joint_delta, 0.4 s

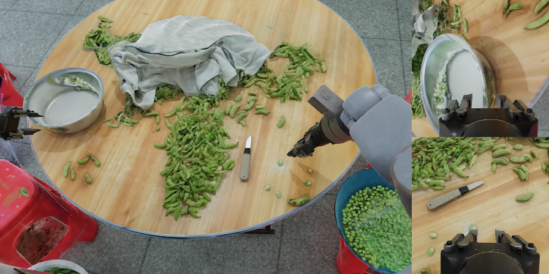R joints 38 64 -111 57 78 -8 -44, 633 -151 49, 12 43 -89, 96 -29 -1, 31. L joints 105 -19 -63 -92 17 -13 35, 454 565 73, 65 -7 -76, -76 7 -65, 42. Camera 100 -210 851, 50 30 -81, 40 -91 -9

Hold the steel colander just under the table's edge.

R487486505463390638391501 L484519538515490508477499
